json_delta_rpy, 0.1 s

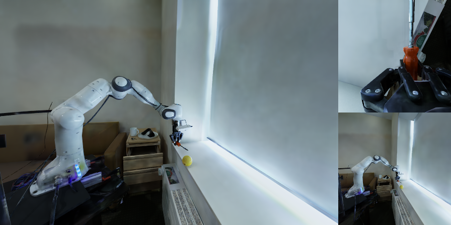R 638 -279 442, 0 1 -100, -95 32 0, 30. Camera -115 -781 835, 78 61 -13, 61 -79 0

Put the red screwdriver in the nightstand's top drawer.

{"arm": {"position": {"x": -4.6, "y": 21.8, "z": 7.7}, "rotation": {"roll": -0.1, "pitch": 0.1, "yaw": -4.9}, "grip": 0.00}}
